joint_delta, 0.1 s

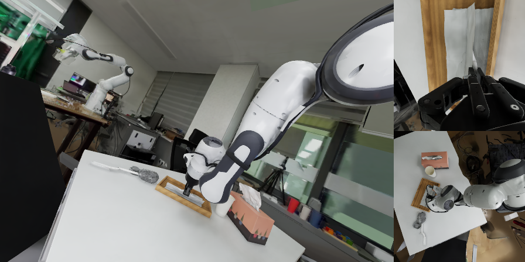R joints 42 64 -32 -95 -19 179 -17, 747 151 47, 57 -24 -79, -73 29 -62, 9. Camera 151 437 291, 95 -31 8, -32 -84 44

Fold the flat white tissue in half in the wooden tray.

R503496498484501517508492
